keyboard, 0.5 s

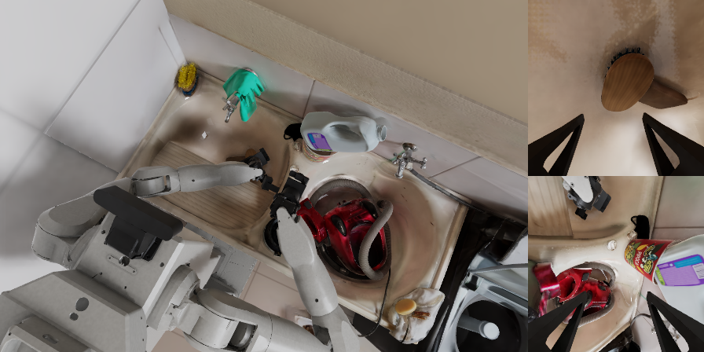R 116 1096 219, 26 82 50, 35 -57 74, 89. L -46 1463 429, -9 86 51, -87 19 -46, 89. Camera 1549, 0 97 23, 100 0 0

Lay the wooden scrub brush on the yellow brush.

L> a1 f4 s2 j1
